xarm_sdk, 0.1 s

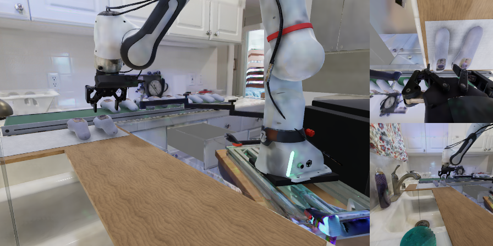R 562 -277 100, 17 -38 -91, 91 42 -1, 76. Camera 400 591 237, -16 -96 -22, -99 17 0
arm.set_servo_cartesian([561.8, -277.2, 99.8, -179.6, 24.9, 115.0])
arm.set_gripper_position(735)

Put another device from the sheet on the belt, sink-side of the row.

arm.set_servo_cartesian([565.8, -279.9, 76.5, -179.9, 24.9, 115.0])
arm.set_gripper_position(734)
